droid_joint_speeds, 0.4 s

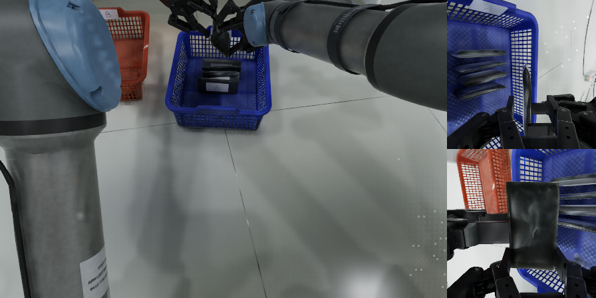R joints -71 -126 -80 -43 131 29, 710 -17 185, 4 71 -71, -4 -71 -71, 54. L joints -89 -131 -62 -82 46 6, 752 7 206, -3 -70 -71, -4 -71 70, 44. Camera 0 -3 703, 60 -2 -80, -1 -100 2

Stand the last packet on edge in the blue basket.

[0.00, 0.00, 0.00, 0.00, 0.00, 0.00, 0.84, -0.02, -0.02, 0.00, 0.03, -0.01, -0.02, 0.95]
